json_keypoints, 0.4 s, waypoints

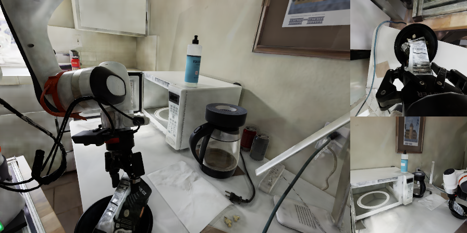R 256 -188 95, -16 -40 -90, -7 92 -40, 88. Camera 59 -511 468, 71 60 -37, 67 -74 8
{"arm": {"points": [275.9, -140.1, 202.6, 259.9, -237.9, 116.0, 252.3, -138.9, 73.1]}}

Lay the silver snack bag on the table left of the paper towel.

{"arm": {"points": [280.1, -138.5, 201.5, 261.1, -213.7, 105.4, 258.5, -160.4, 81.9]}}
